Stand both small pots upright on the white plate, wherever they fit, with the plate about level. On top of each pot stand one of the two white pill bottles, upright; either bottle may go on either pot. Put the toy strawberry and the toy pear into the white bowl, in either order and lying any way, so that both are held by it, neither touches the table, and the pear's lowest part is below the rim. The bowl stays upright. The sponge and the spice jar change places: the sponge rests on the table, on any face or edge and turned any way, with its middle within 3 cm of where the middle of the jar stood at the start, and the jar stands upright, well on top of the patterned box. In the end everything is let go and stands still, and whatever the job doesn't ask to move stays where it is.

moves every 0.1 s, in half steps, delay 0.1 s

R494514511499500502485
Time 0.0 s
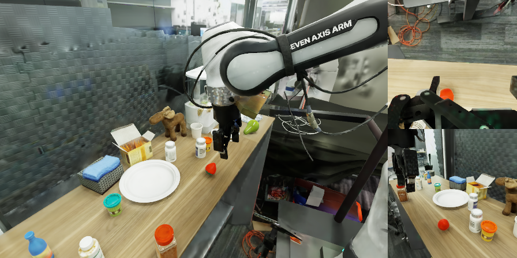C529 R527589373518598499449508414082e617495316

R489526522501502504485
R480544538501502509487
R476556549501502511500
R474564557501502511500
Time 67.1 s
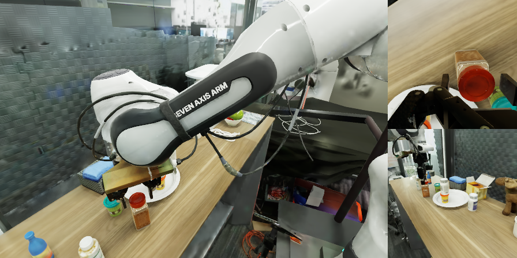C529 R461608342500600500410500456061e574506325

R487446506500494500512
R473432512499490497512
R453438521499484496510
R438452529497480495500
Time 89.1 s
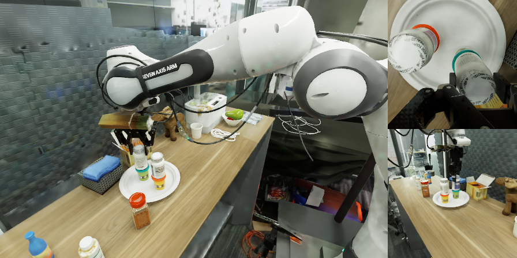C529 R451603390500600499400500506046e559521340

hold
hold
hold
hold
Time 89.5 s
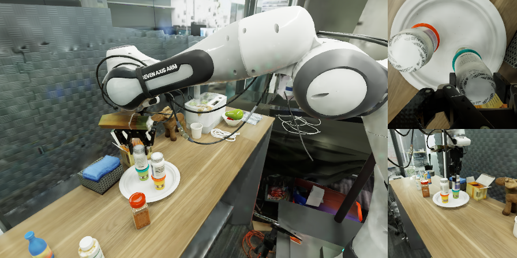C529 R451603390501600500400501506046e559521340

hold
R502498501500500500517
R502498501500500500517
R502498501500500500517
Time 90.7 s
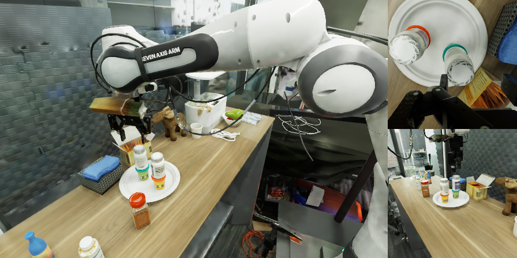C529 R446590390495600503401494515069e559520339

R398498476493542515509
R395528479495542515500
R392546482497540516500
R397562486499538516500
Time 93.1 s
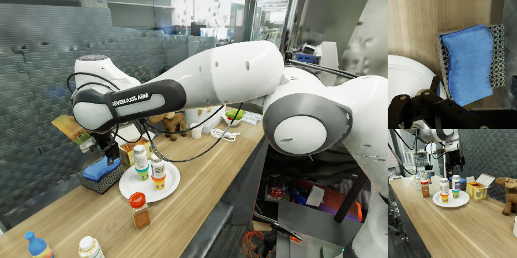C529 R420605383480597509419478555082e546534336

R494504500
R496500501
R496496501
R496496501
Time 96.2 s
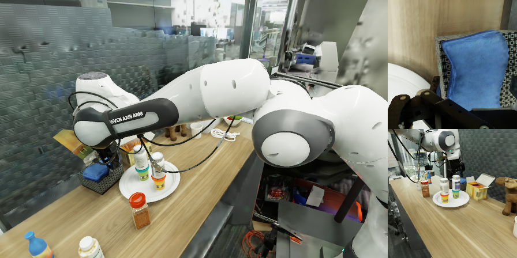C529 R417616384480598509416478550082e543541337

hold
hold
R501502498501498498460
R501502498501498498460
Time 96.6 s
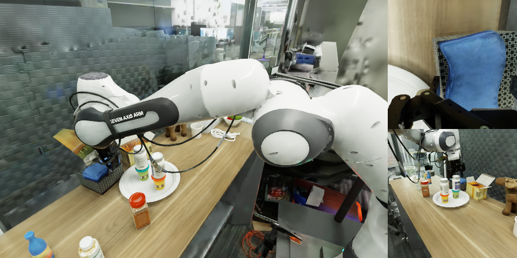C529 R416616384479597508416478550081e543541338

R500502500501498498460
R502502501501500498460
R504506501501500498460
R504506501501500498460
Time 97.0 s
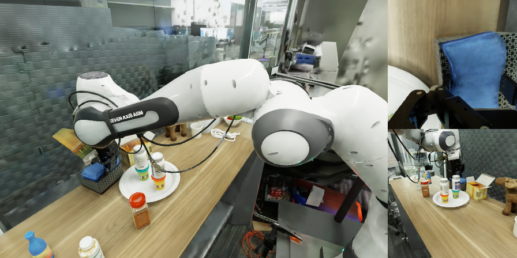C529 R416616383478597508416477549059e543541338

R504506501501500498460
R504506501501500498460
R504506501
R504506501
R504506501
R504506501
R504506501
R504506501
R504506501
R504484499
R504462499
R516438482
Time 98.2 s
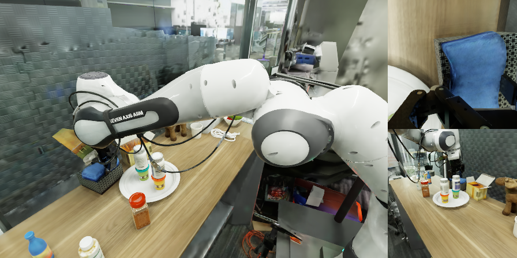C529 R416616383479597508416478549059e543541338

R524416464
R537412443
R554416423500504500490
R570432413
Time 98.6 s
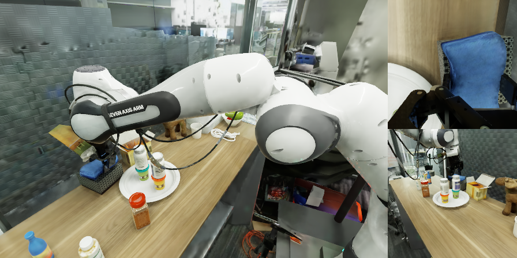C529 R417610380479597508415478548059e544537336

R579444410500508500490
R584452414501508503490
R587456419501508504490
R590458422501508504490
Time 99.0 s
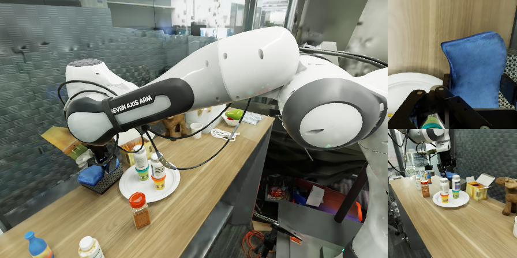C529 R424606368482598508415480549059e551526330

R591458424500508506490
R593456427502508507490
R593456427502508507490
R595460427502508507490
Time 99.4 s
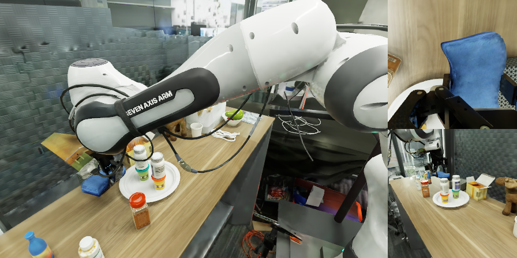C529 R433604357482598508415481550059e559516326

R595462427501508509490
R594466429501508509490
R596470430499508508490
R595472432499508510490
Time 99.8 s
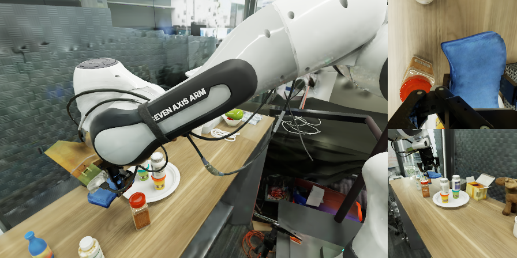C529 R444602346483598509416481550059e569508322

R595474434499506510490
R597476434499506510490
R597476434499506510490
R597476434499508510490
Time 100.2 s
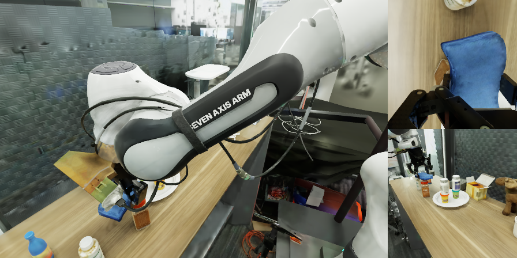C529 R455602337483598509416481551059e579503320

R598478435499508510490
R598484437499508510490
R597492439498506512490
R588510446498506512490
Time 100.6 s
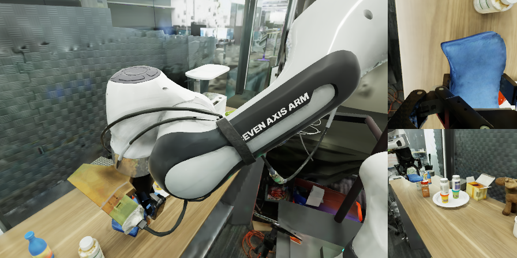C529 R466602328484598510417481552059e589499318

R582526453498506512490
R562546465497506510490
R543560476497506510490
R525568487497506510490
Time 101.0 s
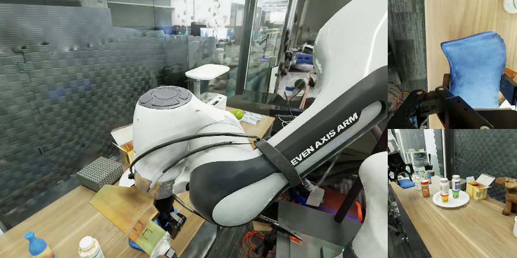C529 R476609322483598510417481553059e595497318

R513568492499504510490
R504552495499504510490
R499544496499504510490
R494534498497506510490
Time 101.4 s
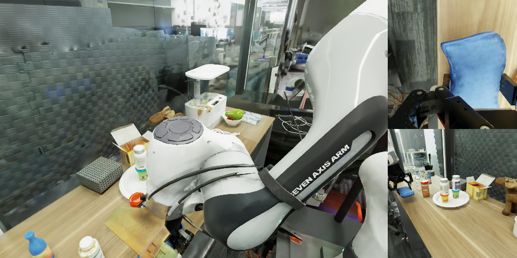C529 R479620321483598510417480552059e592498318

R496526499497506510490
R496520501497506510490
R496510501499506510490
R496506501499506508490
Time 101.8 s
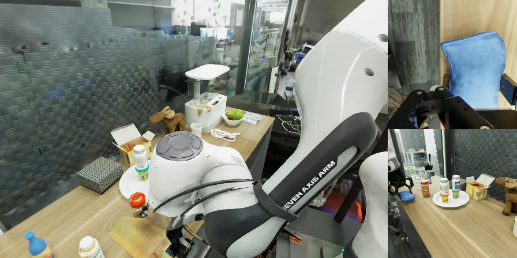C529 R479626321483598510417480553059e588499318

R497504501499506508490
R496504501497506510490
R496506501497506510490
R496508501497506510490
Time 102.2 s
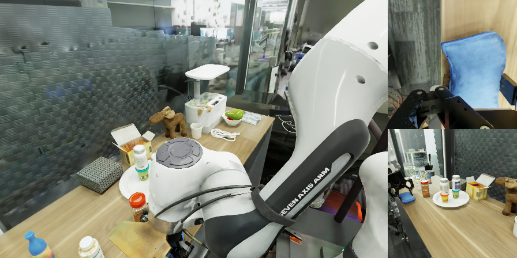C529 R479629321483598510417480553059e587500317

R497502501497506510490
R497496501499504510490
R497492501499504508490
R499492502498506508490
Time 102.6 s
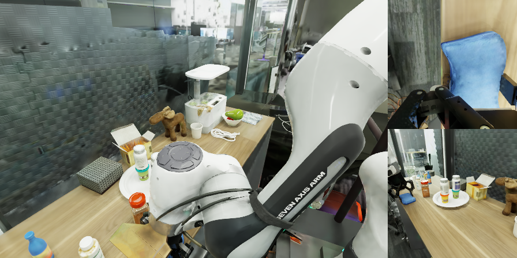C529 R479631321482598510417480553059e585500317

R499492502498506508490
R499492502498506508490
R500492500498504508490
R502494501
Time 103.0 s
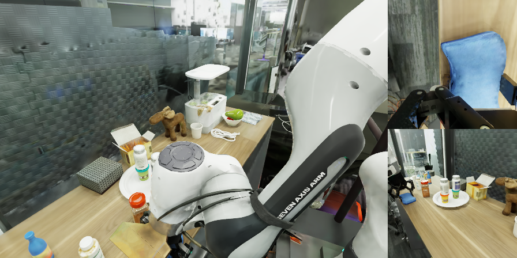C529 R478630321481598510418479554059e586500318

R504494499
R506494500
R506494500
R504494499
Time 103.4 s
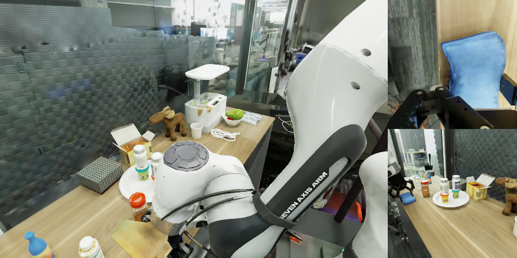C529 R478630321479597509419477555059e586500318

R502494501
R500496500
R498496499
hold
